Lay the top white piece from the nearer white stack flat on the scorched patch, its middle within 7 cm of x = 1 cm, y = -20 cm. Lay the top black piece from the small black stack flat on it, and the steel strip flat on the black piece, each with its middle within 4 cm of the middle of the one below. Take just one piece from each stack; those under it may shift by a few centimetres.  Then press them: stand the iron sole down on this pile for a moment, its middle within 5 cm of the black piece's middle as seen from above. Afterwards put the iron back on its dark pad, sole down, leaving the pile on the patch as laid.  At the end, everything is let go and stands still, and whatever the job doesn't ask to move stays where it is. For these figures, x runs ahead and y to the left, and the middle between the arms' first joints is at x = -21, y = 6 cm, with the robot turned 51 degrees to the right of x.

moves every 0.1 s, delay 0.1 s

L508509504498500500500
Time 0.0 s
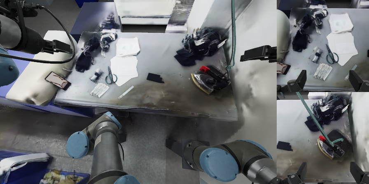C569 R598587310506589546599500488088 L414586333505588547599500490087

L515518508496500500500
L528534516493499500490
L535542520492499501490
L544551524490499501483
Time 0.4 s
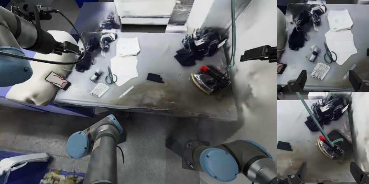C569 R598587310506589546599500488088 L422596337505592540600499491077

L546554525489499501492
L547556526489498501485
L546556526489498501493
L546555525489498501486
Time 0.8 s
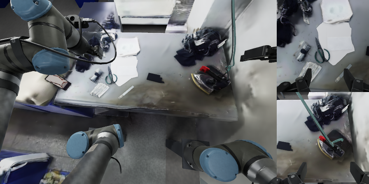C569 R598587310506589546599500488088 L439616346502596527600500493062

L547555526488499500493
L547554526489499501485
L546555526489499501492
L545557525489498501484
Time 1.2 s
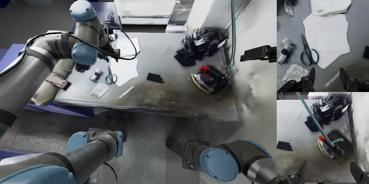C569 R598587310506589546599500488088 L457637355501599513600500494047

L543558524488498501491
L540559522491499501489
L537560521494500500500
L532559518
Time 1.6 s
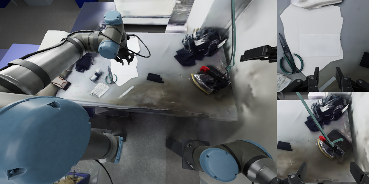C569 R598587310506589546599500488088 L471659364500600501600500496035

L529557517
L521545511
L515535508
L507517504
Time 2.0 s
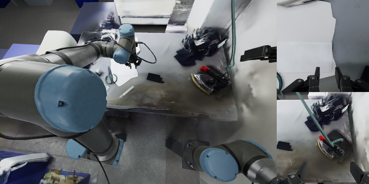C569 R598587310506589546599500488088 L480676368500600500600500496035

L503508501
hold
hold
L502509503
L503519505
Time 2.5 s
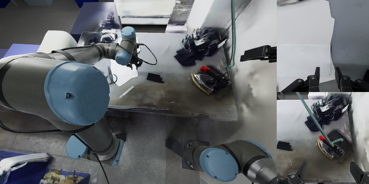C569 R598587310506589546599500488088 L481678369500600500600500496035

L502524504
L501521502
L501512500500500500464
L501506500500500500464
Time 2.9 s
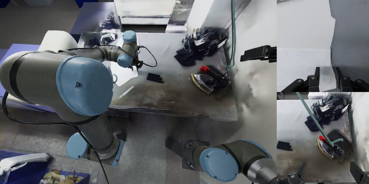C569 R598587310506589546599500488088 L481686370500600500600500496033

L500501499500500500466
L500501500500500500481
L500501500499500501491
L500500500500500500491
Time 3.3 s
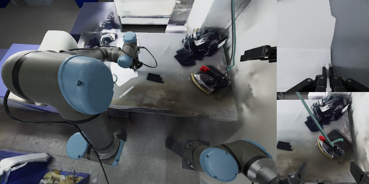C569 R598587310506589546599500488088 L481686370500600500600500496008

L500500500500500500491
hold
hold
hold
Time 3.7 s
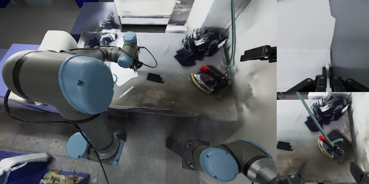C569 R598587310506589546599500488088 L481686370500600500600500496008

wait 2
L500487496
L500474492
L500453486
L500443482
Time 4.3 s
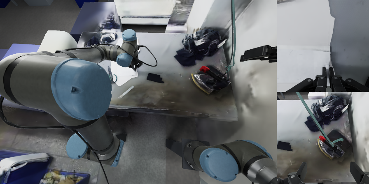C569 R598587310506589546599500488088 L481678367500600500600500496008

L500434479
L500434479
L499439470
L499445462
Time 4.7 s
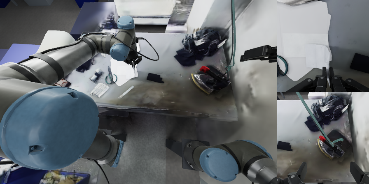C569 R598587310506589546599500488088 L481654359500600500600500496008

L499465449500502500491
L499481442500504500491
L498500437500505500491
L498506437500504500491
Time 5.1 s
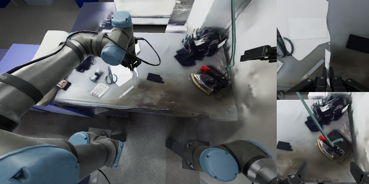C569 R598587310506589546599500488088 L480645339500600500600500492008

L503514439500504500491
L509517440500504500491
L523524455
L533528469
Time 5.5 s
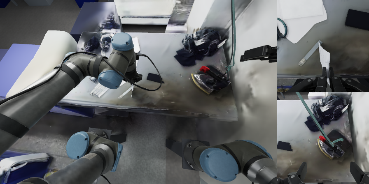C569 R598587310506589546599500488088 L481650320500600500599500488008

L542531485
L544532490
L545534494
L545534494
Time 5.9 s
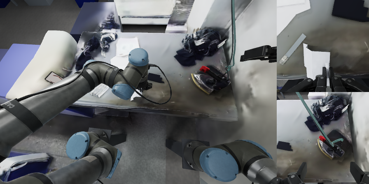C569 R598587310506589546599500488088 L498662313500600500599500487008

L540534495
L536533495
L532534496
L531534496
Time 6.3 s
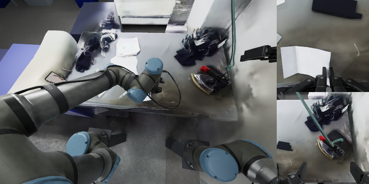C569 R598587310506589546599500488088 L512675311500600500599500487008

L526529497
L522524497
L517517498
L516514498
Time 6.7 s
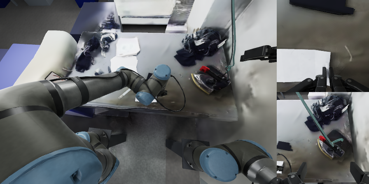C569 R598587310506589546599500488088 L520684310500600500599500487008

L510507499
L505504499
hold
hold
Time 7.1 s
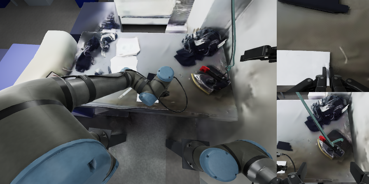C569 R598587310506589546599500488088 L523686310500600500599500487008

L500501499500500500514
L500501499500500500507
L500501499500500500507
hold
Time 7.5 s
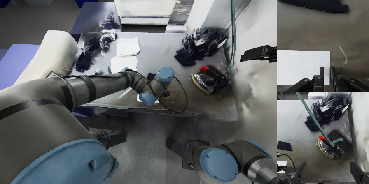C569 R598587310506589546599500488088 L523686310500600500599500487016

L499488501
L499476502
L492469521500502500509
L486473539500505500509
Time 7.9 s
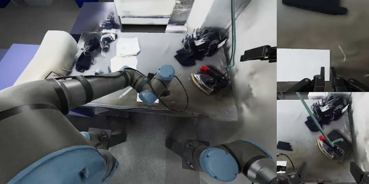C569 R598587310506589546599500488088 L522680311500600500599500487016

L479481555500507500517
L478486557500507500509
L477496559500506500511
L477501559500506500500
